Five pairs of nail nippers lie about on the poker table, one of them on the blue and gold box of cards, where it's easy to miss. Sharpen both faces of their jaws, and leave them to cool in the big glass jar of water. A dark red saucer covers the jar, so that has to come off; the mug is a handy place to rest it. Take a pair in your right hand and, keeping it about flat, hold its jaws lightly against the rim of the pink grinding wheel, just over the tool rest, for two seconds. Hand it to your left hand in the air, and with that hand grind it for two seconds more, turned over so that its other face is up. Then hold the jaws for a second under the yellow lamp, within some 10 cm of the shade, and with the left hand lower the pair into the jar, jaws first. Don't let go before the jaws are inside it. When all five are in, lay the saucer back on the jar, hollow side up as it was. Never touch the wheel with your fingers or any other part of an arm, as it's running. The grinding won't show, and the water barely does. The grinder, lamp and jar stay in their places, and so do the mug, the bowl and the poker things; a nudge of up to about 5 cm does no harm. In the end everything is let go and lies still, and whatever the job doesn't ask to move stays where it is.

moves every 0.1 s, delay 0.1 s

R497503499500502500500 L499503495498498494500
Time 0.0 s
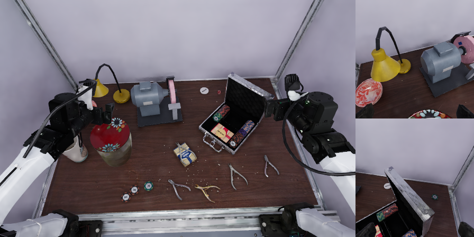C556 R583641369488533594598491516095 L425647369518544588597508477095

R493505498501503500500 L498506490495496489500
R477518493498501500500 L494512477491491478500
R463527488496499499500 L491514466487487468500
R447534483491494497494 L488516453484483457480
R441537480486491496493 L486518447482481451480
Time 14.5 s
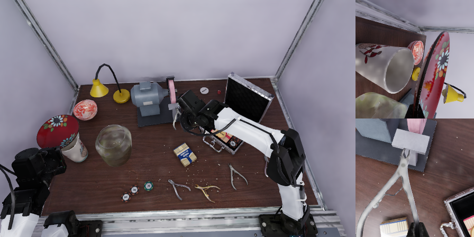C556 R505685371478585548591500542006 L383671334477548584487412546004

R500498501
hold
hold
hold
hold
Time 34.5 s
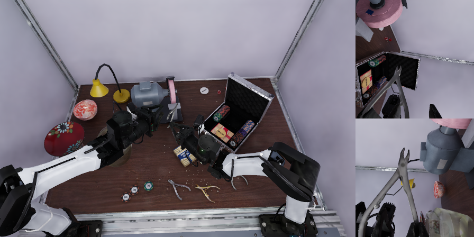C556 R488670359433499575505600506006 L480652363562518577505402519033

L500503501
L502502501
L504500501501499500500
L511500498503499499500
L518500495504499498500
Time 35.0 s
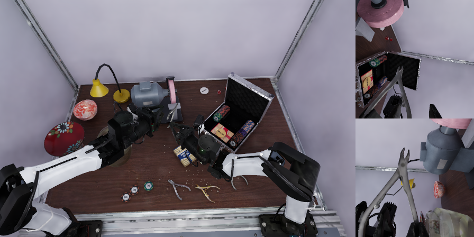C556 R488670359433499575505600506006 L481653364562518576505402519033

L522500493504499498500
L521500492503498499500
L514497495502498499500
L508494497
L502494501
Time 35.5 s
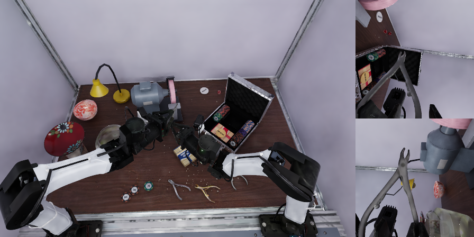C556 R488670359433498575504600506006 L490655360563516576505402517033

L500496502
L499498502500499500466
L499499501500499500466
L499499501500499500481
L499499501500499500493
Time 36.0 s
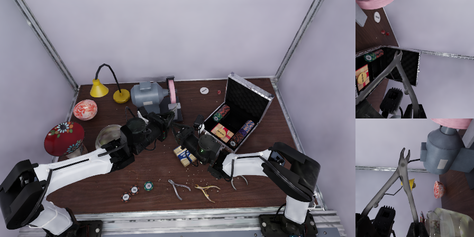C556 R488670359433498575504600506006 L491654360563515577504401516007

L499499501500499500493
L499499501500499500493
L499499501
hold
hold
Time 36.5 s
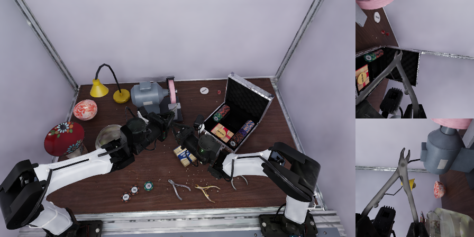C556 R488669359433498575504600506006 L491654360562515577504401516007

hold
hold
hold
hold
hold
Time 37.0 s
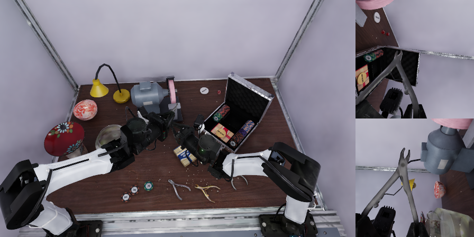C556 R488669359433498575504600506006 L491654360562515577504401516007

hold
hold
hold
hold
hold
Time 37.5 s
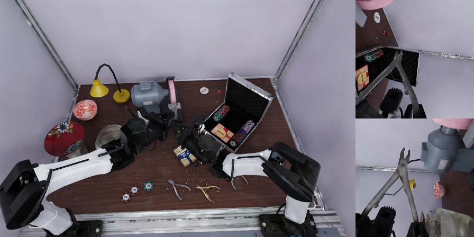C556 R488669359433498575504600506006 L491654360562515577504401516007

hold
hold
hold
hold
hold
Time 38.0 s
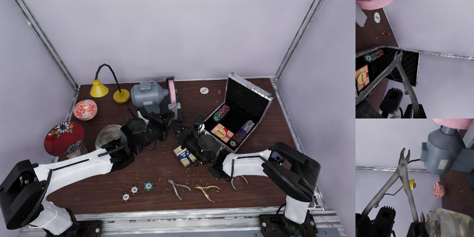C556 R488669359433498575504600506006 L491654360562515577504401516007

hold
hold
hold
hold
hold
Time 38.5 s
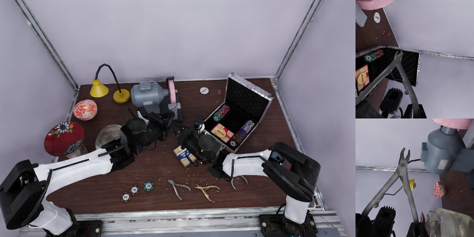C556 R488669359433498575504600506006 L491654360562515577504401516007

R500501500500500500530
R500501500500500500530
R500501500500500500525
hold
L502501499
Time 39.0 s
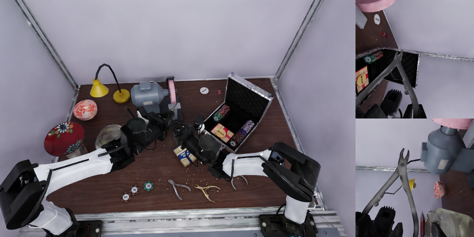C556 R488669359433498575504600506035 L490654360561515578504401516007

L502501499
L502500499
L502500498
L501501499
R502500498 L501501499
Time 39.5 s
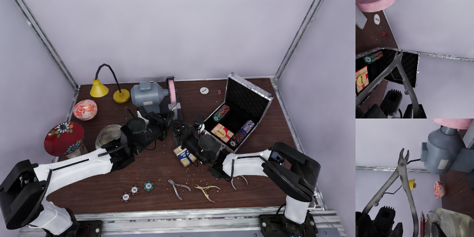C556 R488669359433498575504600506035 L490654360561515578504401516007

R504499496500500501500
R512501486501500500500 L501501499
R520502476
R525506470503498492500 L500502500
R525506470506495486500 L499503500500500502493
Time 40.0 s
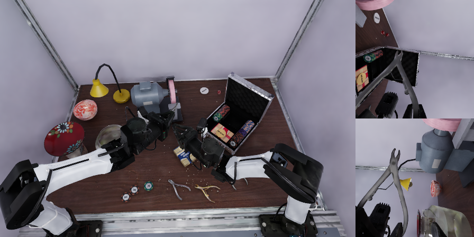C556 R492673355433501574507600505035 L491654360562515577504401516007

R527516475511492473500 L499506497501499507493
R529532478513488460500 L498509495503499513493
R533547479515484450500 L499519491506499526493
R537555480515481445500 L500525488510499537493
R538559475515477444500 L502533489513499547493
